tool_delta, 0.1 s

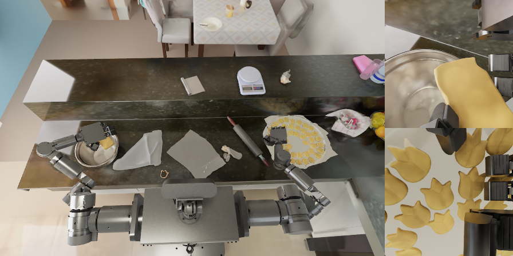R 586 1240 634, 22 97 -3, -65 13 -75, 33, tips -58 -70 134, -67 -111 133, -43 -128 132, -6 -90 63. L -502 1045 545, -34 93 16, 54 6 84, 55, tips -57 79 131, -69 146 128, -43 162 129, -11 105 32. Camera 1257, 1 86 51, 100 -2 0

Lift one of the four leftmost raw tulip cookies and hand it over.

R500500500500500500502t500500500i500500500r500500501 L534476519503499494499t500501499i500500500m500500500r500500500
